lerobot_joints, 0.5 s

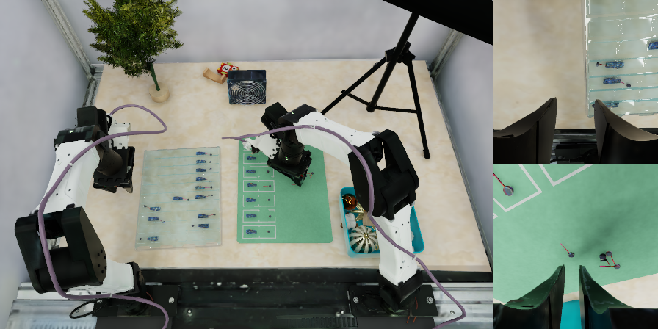R joints 35 121 91 -59 0 -27, 314 -102 32, 0 3 -100, 88 -47 -1, 14. L joints 11 82 63 -56 3 10, 258 352 112, 24 -1 -97, -1 -100 1, 40. Camera -155 16 959, 49 2 -87, 0 -100 -2
{"right_j1.pos": 35.3, "right_j2.pos": 120.8, "right_j3.pos": 91.5, "right_j4.pos": -58.8, "right_j5.pos": 0.1, "right_j6.pos": -27.2, "right_grip.pos": 16, "left_j1.pos": 10.6, "left_j2.pos": 82.2, "left_j3.pos": 62.5, "left_j4.pos": -55.8, "left_j5.pos": 2.9, "left_j6.pos": 10.4, "left_grip.pos": 46}

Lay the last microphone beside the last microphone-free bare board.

{"right_j1.pos": 35.6, "right_j2.pos": 121.3, "right_j3.pos": 91.4, "right_j4.pos": -57.8, "right_j5.pos": 0.1, "right_j6.pos": -28.2, "right_grip.pos": 16, "left_j1.pos": 10.6, "left_j2.pos": 82.2, "left_j3.pos": 62.5, "left_j4.pos": -55.8, "left_j5.pos": 2.9, "left_j6.pos": 10.4, "left_grip.pos": 45}
